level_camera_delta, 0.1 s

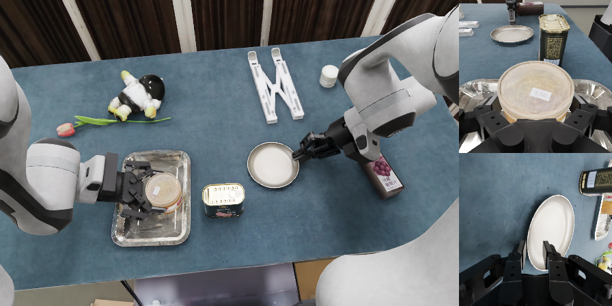R 186 789 431, -69 72 -9, -71 -69 -10, 24. L -171 783 325, 87 48 7, 8 0 -100, 85. Camera 824, -1 87 49, 100 1 0

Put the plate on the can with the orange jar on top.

R497504498500500499500 L502502496500501501501
